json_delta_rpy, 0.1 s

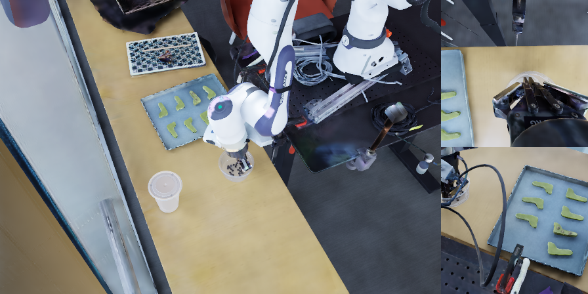R 478 164 21, -25 0 -97, -1 100 1, 9. Camera 849 869 1241, -22 -54 -82, -93 38 0

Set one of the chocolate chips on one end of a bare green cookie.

{"arm": {"position": {"x": 0.0, "y": 0.1, "z": -0.6}}}
